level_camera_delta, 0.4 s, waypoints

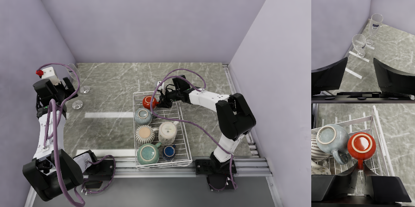R 27 754 444, -85 53 6, 10 6 99, 13. L -454 631 438, -40 44 81, 90 0 44, 86. Camera 854, 1 86 51, 100 -1 0

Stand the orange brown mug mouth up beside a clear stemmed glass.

R516412473461512503487 L609486468480535523501
